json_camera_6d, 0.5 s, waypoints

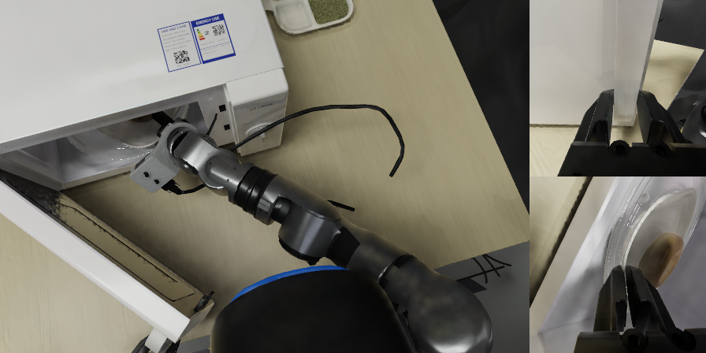R -176 -80 674, -49 -27 83, -63 -55 -55, 3. L -139 232 560, 57 -74 35, 82 55 -17, 21. Camera 708, 0 -25 -97
{"right": {"position": [-0.176, -0.080, 0.674], "rotation": [-0.603, 0.791, -0.101, -0.629, -0.550, -0.549], "gripper": 0.003}, "left": {"position": [-0.139, 0.232, 0.560], "rotation": [0.072, -0.387, -0.919, 0.815, 0.554, -0.169], "gripper": 0.021}}

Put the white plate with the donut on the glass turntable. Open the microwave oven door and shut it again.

{"right": {"position": [-0.181, -0.081, 0.672], "rotation": [-0.592, 0.802, -0.085, -0.632, -0.527, -0.568], "gripper": 0.000}, "left": {"position": [-0.139, 0.232, 0.560], "rotation": [0.072, -0.387, -0.919, 0.815, 0.554, -0.169], "gripper": 0.000}}
